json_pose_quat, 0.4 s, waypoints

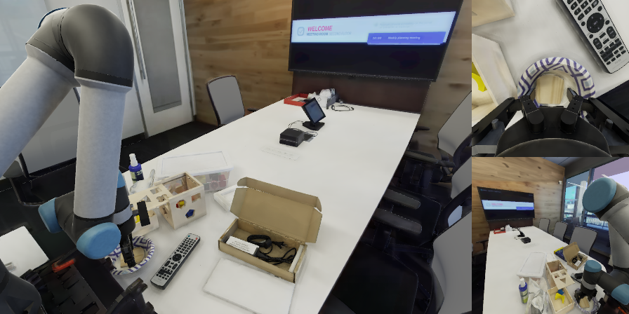R 296 125 26, -1 0 -100, -44 -90 1, 70. Camera 84 -487 650, 69 56 -46, 62 -78 -2
{"arm": {"position": [0.296, 0.125, 0.026], "rotation": [0.002, 0.974, -0.226, -0.004], "gripper": 0.070}}

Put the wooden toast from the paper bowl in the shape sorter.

{"arm": {"position": [0.294, 0.119, 0.020], "rotation": [0.002, 0.974, -0.227, -0.004]}}
